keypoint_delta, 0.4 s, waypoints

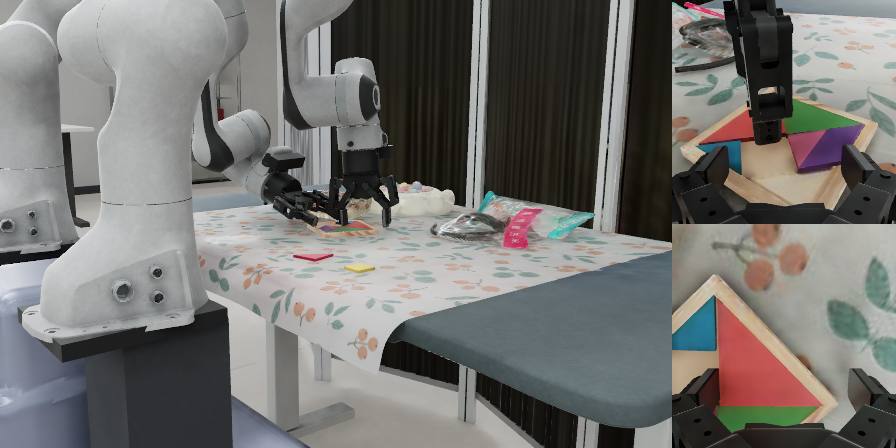R 60 265 1374, 7 100 -4, 91 -8 -41, 85. L -21 258 1405, 74 37 -57, -61 0 -79, 77. Camera 280, 0 19 98, 100 0 0

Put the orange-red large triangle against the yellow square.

R504489497503499497496500504 L498510500499505501499505501
